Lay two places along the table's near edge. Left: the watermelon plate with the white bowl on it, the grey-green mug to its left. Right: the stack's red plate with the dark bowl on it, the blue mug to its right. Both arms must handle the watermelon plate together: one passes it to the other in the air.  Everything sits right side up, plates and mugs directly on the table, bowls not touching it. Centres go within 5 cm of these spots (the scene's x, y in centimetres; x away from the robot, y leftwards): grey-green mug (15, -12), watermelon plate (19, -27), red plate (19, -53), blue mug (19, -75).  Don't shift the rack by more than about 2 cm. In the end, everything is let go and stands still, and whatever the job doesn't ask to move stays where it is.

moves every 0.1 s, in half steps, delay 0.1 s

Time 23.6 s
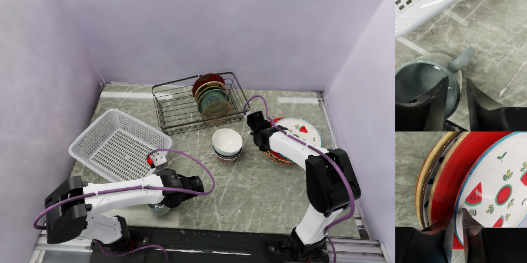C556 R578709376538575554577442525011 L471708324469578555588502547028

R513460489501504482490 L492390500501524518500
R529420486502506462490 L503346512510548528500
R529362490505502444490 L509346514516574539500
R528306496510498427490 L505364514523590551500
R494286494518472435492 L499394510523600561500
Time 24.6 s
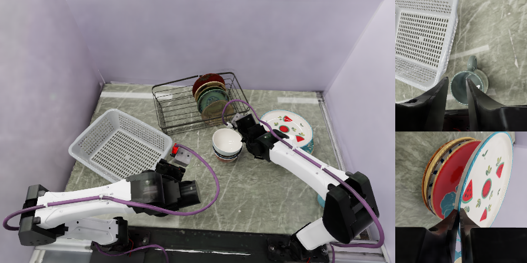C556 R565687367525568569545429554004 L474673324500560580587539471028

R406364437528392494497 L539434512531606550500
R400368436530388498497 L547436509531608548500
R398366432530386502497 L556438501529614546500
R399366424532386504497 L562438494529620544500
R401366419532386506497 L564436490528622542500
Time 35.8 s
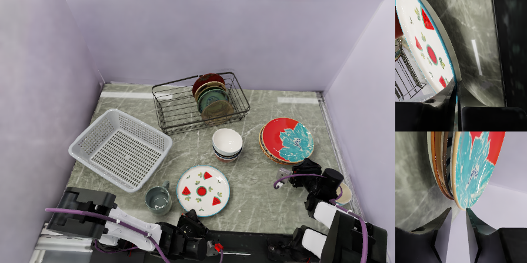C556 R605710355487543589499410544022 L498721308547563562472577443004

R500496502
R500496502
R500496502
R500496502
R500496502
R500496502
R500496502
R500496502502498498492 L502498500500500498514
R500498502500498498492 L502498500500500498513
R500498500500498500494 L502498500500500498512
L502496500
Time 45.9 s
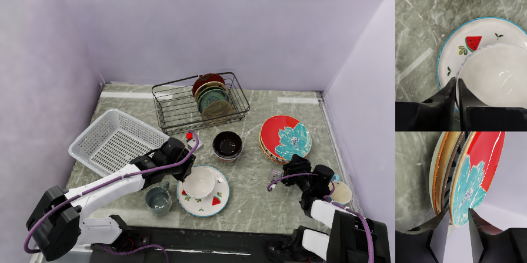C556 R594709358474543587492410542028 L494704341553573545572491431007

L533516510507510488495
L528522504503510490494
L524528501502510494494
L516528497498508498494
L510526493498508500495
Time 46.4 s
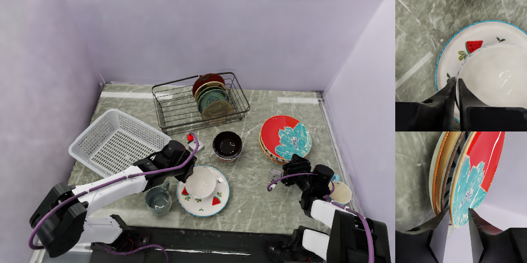C556 R594709358474543587493410542028 L495707343554570546571490430007

L512518493498508500494
L512518493500508498494
L512516495500508498494
L512516495500508498494
L514512497500508498494
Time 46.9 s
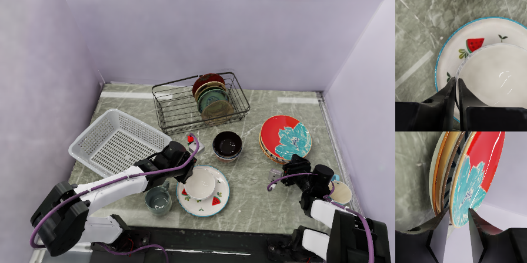C556 R594709358474543587493410542028 L495708342554571545571491430007

L514512497500506498494
L514510497500506496494
L512508495500506496494
L508502498
L504500498
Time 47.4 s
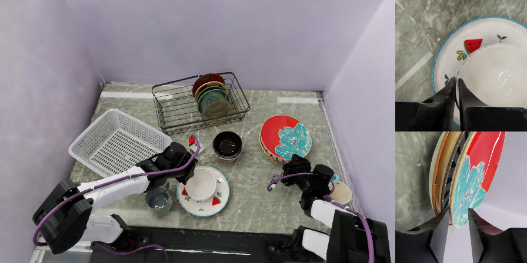C556 R594709358474543587493410542028 L496710342556570544569490428007

hold
hold
hold
hold
L498500500498498502530
L498500500498498502530
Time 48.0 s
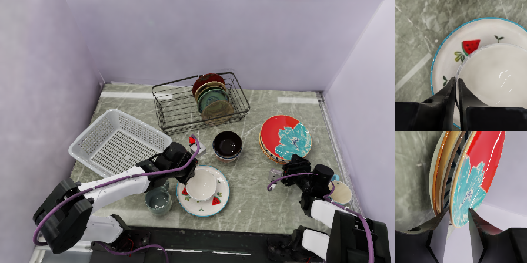C556 R594709358474543587493410542028 L497710342557570543568490427008

L498502500498498502527
hold
hold
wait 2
R502502504500502502500 L492482494496498504500
R504500508500506506500 L485460489492498508500
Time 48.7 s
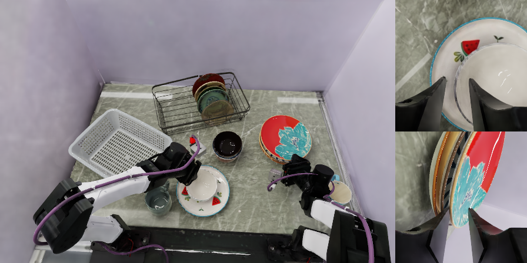C556 R594709358474543587493410542028 L497710342557570543568490427036

R505500512500506506500 L470414498494492506500
R505502514500504504500 L456374506498484502500
R503504516 L413378525500468500500
R501504516500504502500 L372402537500454502500
R501504516 L336446543494442504500
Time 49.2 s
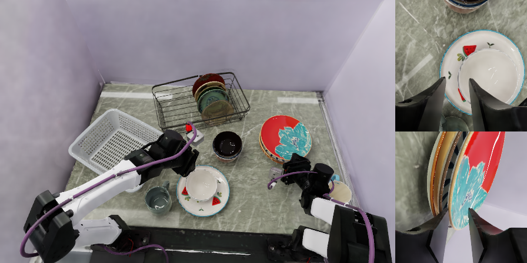C556 R594710360474542587495410543028 L493691345555568548572490432036

R501506514498504500500 L326468540490440507500
R503504510 L336468539492442504500
R504504508 L346462541496444502500
R504504506 L378466531498456502500
R504504506 L403470524500466500500
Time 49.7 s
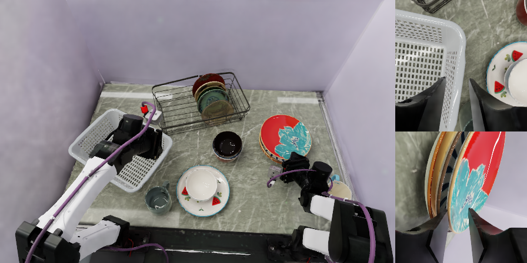C556 R593710361473542586496410543028 L462683356531570564593489466036

R506504506 L446482507500482502500
R506504504 L472488500500492500500
R506504504 L490494497
R506502502 L492492496
R504502500 L494492498
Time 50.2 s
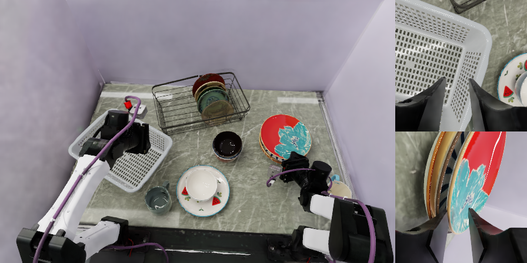C556 R593710362473543586496410543028 L453681358524571567597489477036

R504502500 L494492498
R504502500 L494492498
L496492498
L498492498
L500494500
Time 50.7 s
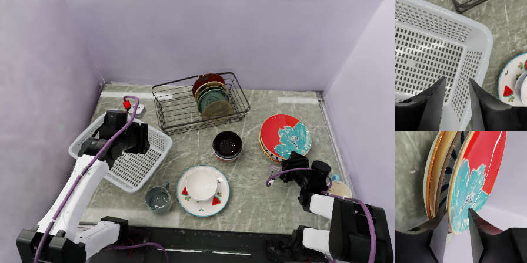C556 R593710362474543587496410543028 L452680358524571567597489477036

hold
hold
hold
hold
R502502498500500500471
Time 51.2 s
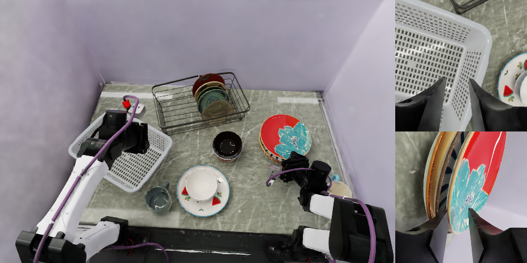C556 R593710362474543587496410543028 L452679358524570567597489476036

R502502498500500500471
R500494500502500500481
R498484504506498500495
R498484504506498500495
R498484504506498500495
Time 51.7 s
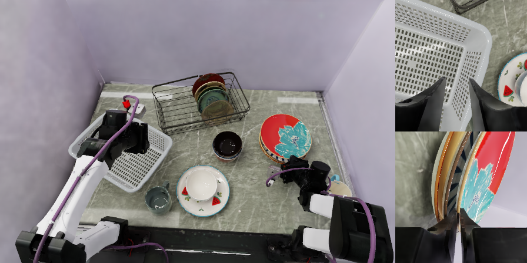C556 R594712361475546585496411546006 L452679358524570567597489476036

R498462504504498498495
R500440504500496498496
R516400507500512496496
R535362518504526494496
R525344515512544493496
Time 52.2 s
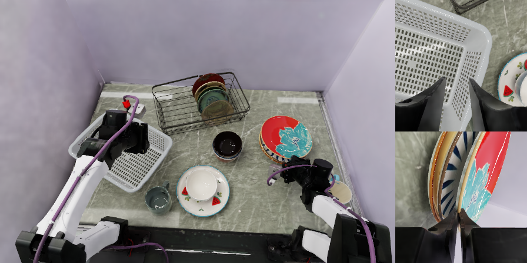C556 R594708359477550583498414551005 L452679358524570567597489476036

R509334512518556493496
R482354501524560497496
R478376495524566501496
R485402483524576503496
R493416474524584505496
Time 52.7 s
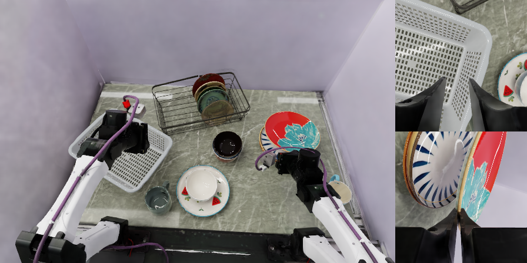C556 R588693356498555583508417555005 L452679358524570567597489476036

R486418461528584504496
R479420447530582504496
R472424433532570504496
R469432422532558502496
R477442413530548500496
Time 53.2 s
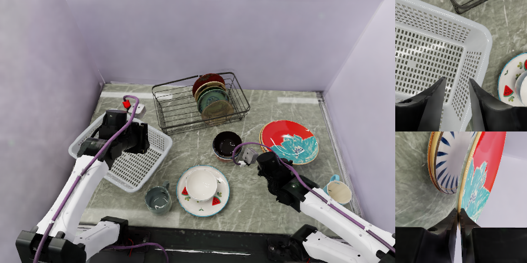C556 R575690346522557579525418552005 L452680358524570567597489476036

R485452411528538494496
R491458408526530493496
R495460408526524491496
R494464402523518489496
R490466400523514487496
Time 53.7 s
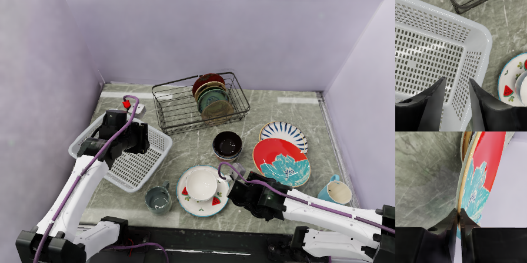C556 R563692326526561575536422551005 L452680358524570567597489476036

R485484409523504479496
R479504417521494475496
R493534448519492475496
R505554476517492475496
R524558503517494475496
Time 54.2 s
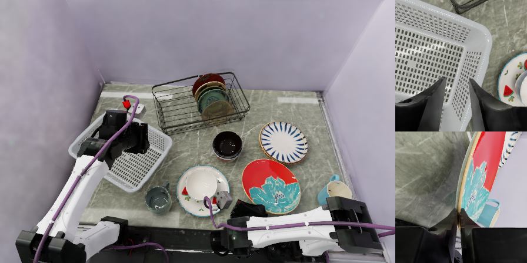C556 R552700308525559577536421549005 L452680358524570567597489476036

R537562514516494469496
R535538514514490471496
R529516516514488471496
R525496517514486473496
R527488518514486471496
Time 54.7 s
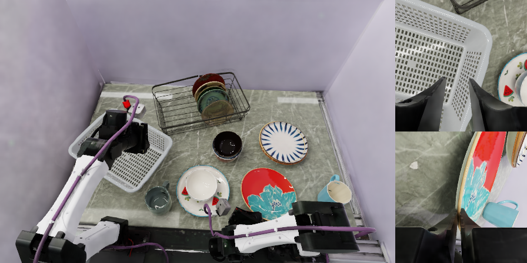C556 R553715306529558576536420547005 L452680358524570567597489476036

R529490518514486471496
R529492518513488473496
R525496509507492480496
R520502499501498486496
R520498499501498488496
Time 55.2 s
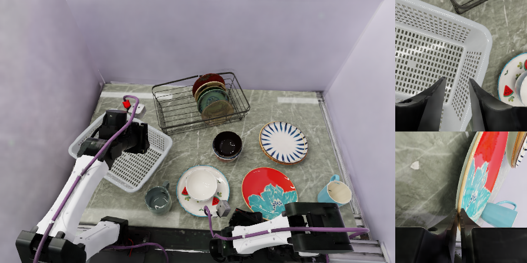C556 R554717307530556577533418547005 L452680358524570567597489476036

R520498499501498488496
R520496499501498488496
R520498499501498488496
R520498499501498488496
R520496499501498488496
R518496501501498488496
R514494501501498490496
R512492501502500492496
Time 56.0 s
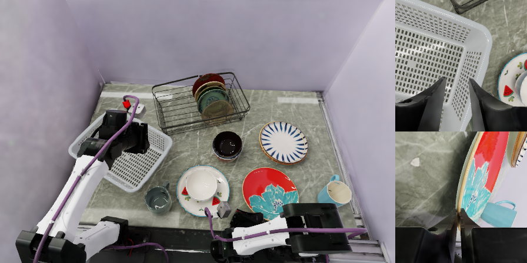C556 R555718306530556577531417547005 L452680358524570567597489476036

R510492501502500492496
R508492502502500494496
R508492502502498494496
R506490502
R506490502
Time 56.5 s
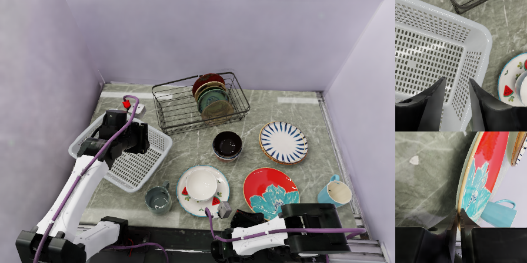C556 R556718306531555577531417547005 L452680358524570567597489476036

R504492504
R504492504
R502492504
R502492504
R502492504
R502492504
R502492504
R502492504
R500494504
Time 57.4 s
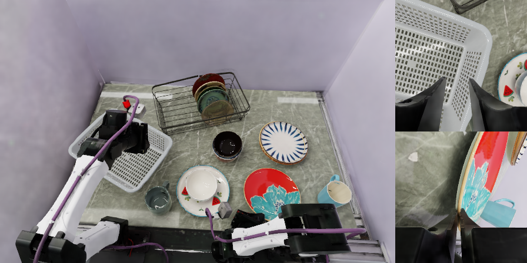C556 R557718306532555577530417547005 L452680358524570567597489476036

R500494504
R498496504
R498496504
R496496504
R498496504
R496496504
R498498504
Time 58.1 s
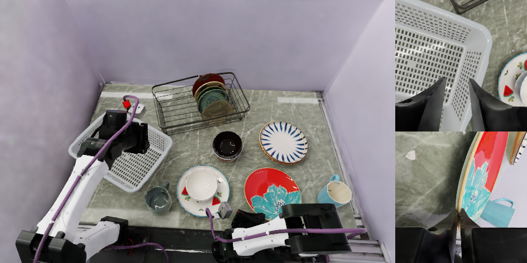C556 R557717306532555577529417547005 L452680358524570567597489476036

R498498504
R498498504
R498498504
R498498504
hold
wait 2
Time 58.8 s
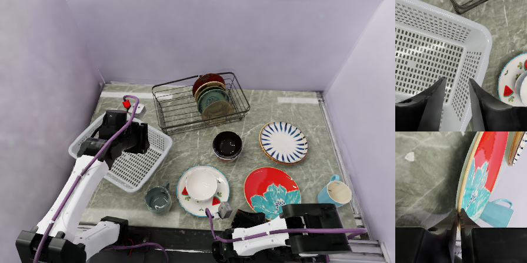C556 R557717306532554578529416547005 L452680358524570567597489476036

hold
hold
R500502500500502500514
R500502500500502500512
R500502498498502502510
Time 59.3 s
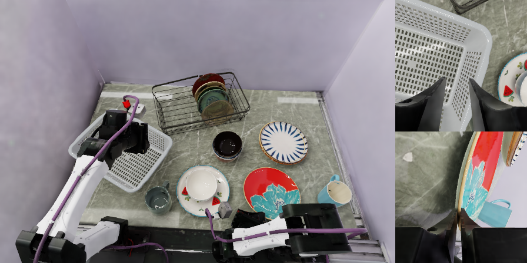C556 R557716307531552579526415546011 L452680358524570567597489476036

R496514492494506506500
R495518488492506508500
R493518488492506508500
R490504471492510508500
R489490451492514506500
R481444447494510500500
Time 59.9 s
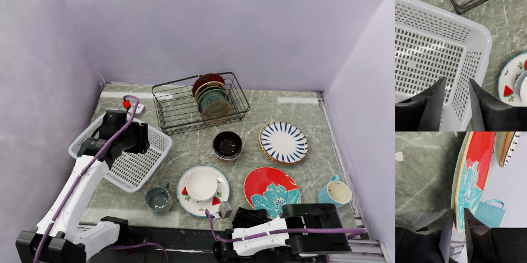C556 R557714307532551580525414545017 L452680358524570567597489476036

R479404451496502494500
R471384482486500501500
R460382506477498513500
R444424541464506538500
R434466568457514553500
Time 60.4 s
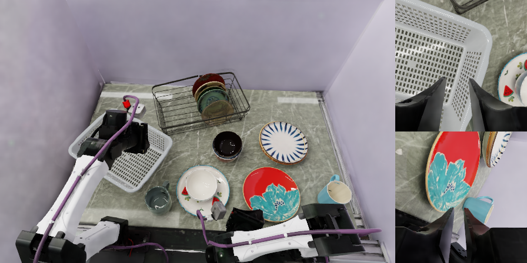C556 R549697304527556579528417549017 L452680358524570567597489476036

R431506586453518561500
R413526593454518571500
R406520600458516578500
R402504610465516584500
R411480621469518586500
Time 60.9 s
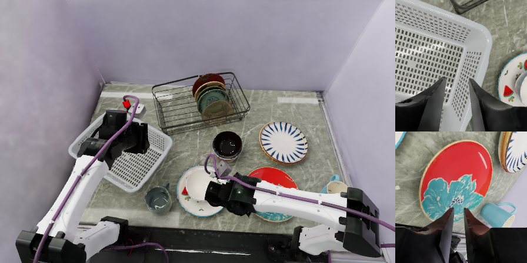C556 R547696323524578557561442554017 L452680358524570567597489476036

R419462631473522586500
R432450644477526583500
R444446649478528577500
R452446647482526573500
R456442643484524569500
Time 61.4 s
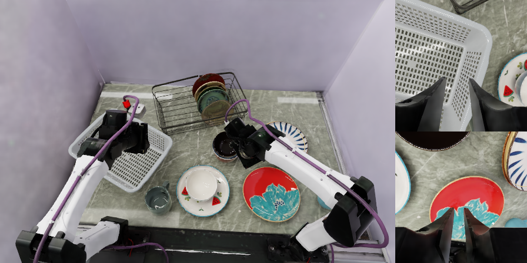C556 R547689348506591540590478538017 L452680358524570567597489476036

R462470640491520559500
R468498644499516550500
R466532602500508538500
R462546570502502530500
R453522547509498526500
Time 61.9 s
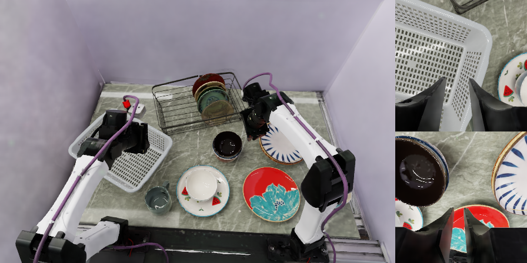C556 R550690371494595532598499520017 L452680358524570567597489476036

R450504537513496523500
R454498535513496521500
R456496533511496521500
R456496531511496521500
R458496528511496521500
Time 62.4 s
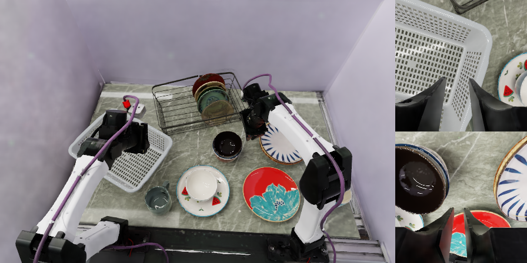C556 R549692372492594532598501520017 L452680358524570567597489476036

R462496528509496520500
R469498524509498516500
R477498519507498510500
R487496515506500506500
R492496508
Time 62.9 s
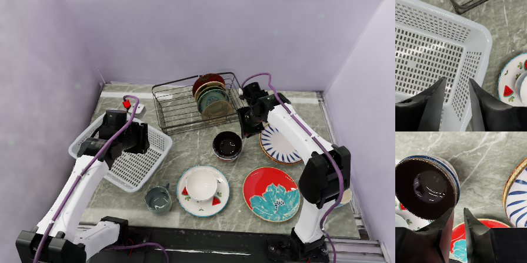C556 R545692375484592535597508522017 L452680358524570567597489476036

R498496502
R500498500
hold
hold
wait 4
R496520504502500502514
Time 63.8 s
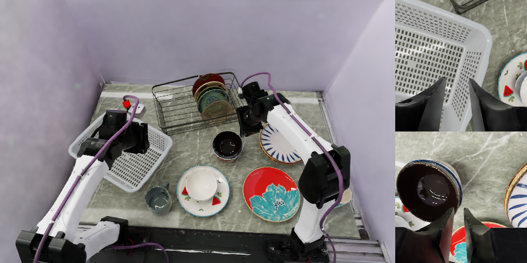C556 R544692376483592536597509522017 L452680358524570567597489476036

R489540513506500504514
R488558509506500504510
R488564505504500502500
R490538509
R493514514506500504500
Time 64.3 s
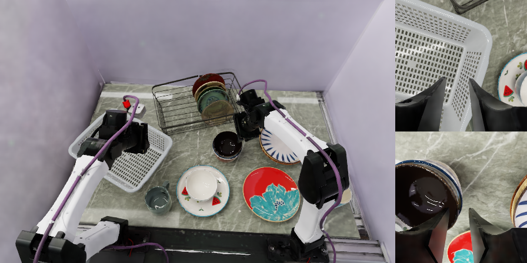C556 R543700375483592535597509522030 L452680358524570567597489476036

R495502514506500504500
R499502510
R500504508
R500504506
R500504504
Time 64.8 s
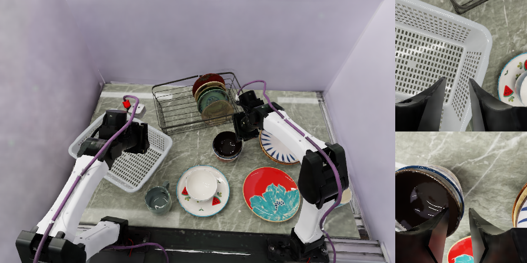C556 R542701377482591538597510523030 L452680358524570567597489476036

R502506502
R504506500
R504504500
hold
hold
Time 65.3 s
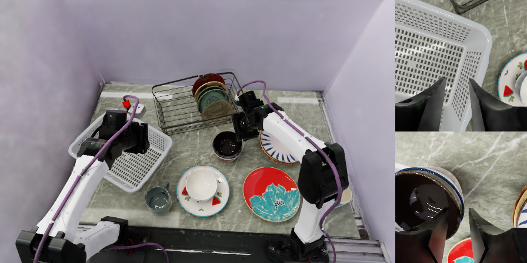C556 R542702377482591538597510523030 L452680358524570567597489476036

hold
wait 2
R502494500500500500488
R504488500500500500488
R504488500500500500491
R502488498
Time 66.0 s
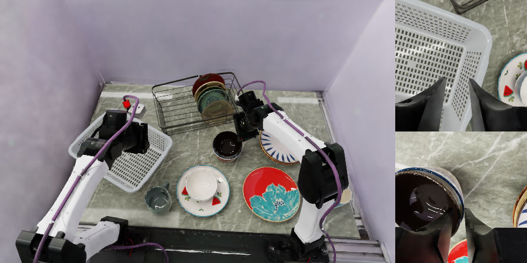C556 R542702377482591538597510523019 L452680358524570567597489476036

R502488498
R502488498
R502488498
R502488498
R502488500
R500488502
R500488504
R498490504
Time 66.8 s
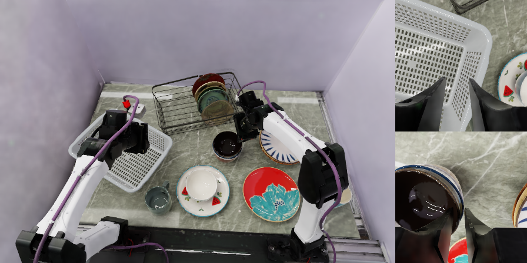C556 R543701376482591537597510523018 L452680358524570567597489477036

R500494502
R498494500
R498496500
R498496502
R498496500
R498496500
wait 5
R500496502502500500482
R500498502502500500482
R500498502502500500489
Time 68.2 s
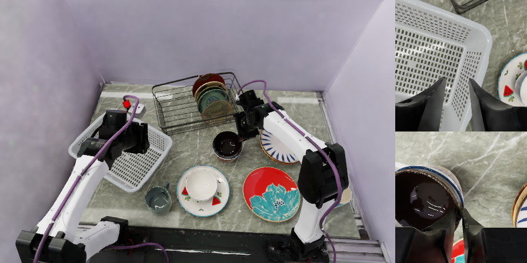C556 R542701377482591537597510523008 L452680358524570567597489477036

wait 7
R497472488492498506496
R495446476483498513496
R505400474483496521496
R514370473487494527496
R547406441489494525497
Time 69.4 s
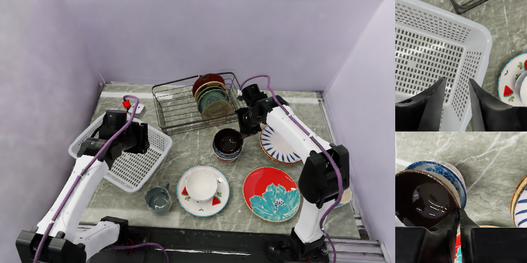C556 R543692377478591535596515522004 L452680358524570567597489477036

R571448404491492519497
R590492365489488513497
R596518350486486509497
R594530356488484509497
R594534360490482509497
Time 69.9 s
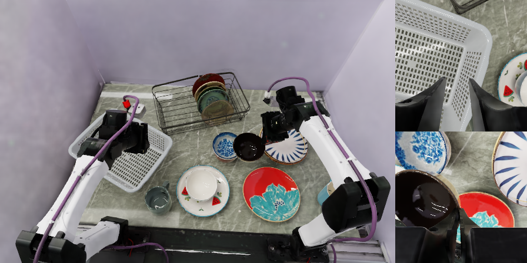C556 R561682359472590535595521521004 L452680358524570567597489477036

R591540371493484510497
R585544379495484510497
R565568408495492510497
R544590435495496512497
R512606459491494513497
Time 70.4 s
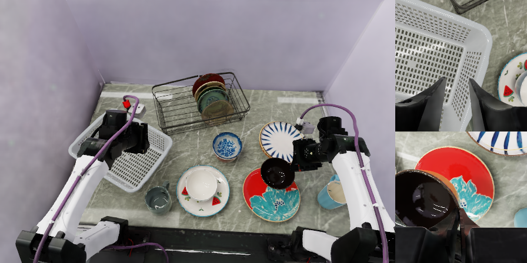C556 R583689337473590535596521519004 L452680358524570567597489477036

R491608482493492514497
R482580501497490512497
R480556507501492512497
R483538511501494512497
R480534507499494514497
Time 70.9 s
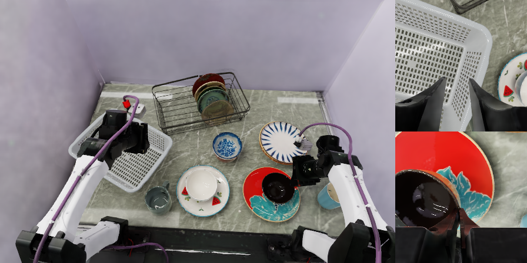C556 R586704332473591532596522518004 L452680358524570567597489477036

R480534499495494514497
R478536495493494514497
R481532491491496513497
R483526489491496511497
R485520491491496511497
